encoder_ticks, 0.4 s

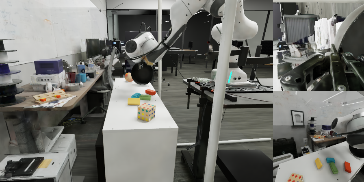R joints 49 55 -47 -99 -27 108 34, 573 -113 172, -24 -90 -36, 4 36 -93, 4. Camera 641 1076 321, -2 -95 -30, -100 2 1
2611,2672,1516,922,1745,3275,2432,4

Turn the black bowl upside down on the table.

2622,2896,1499,1110,1687,3073,2467,0
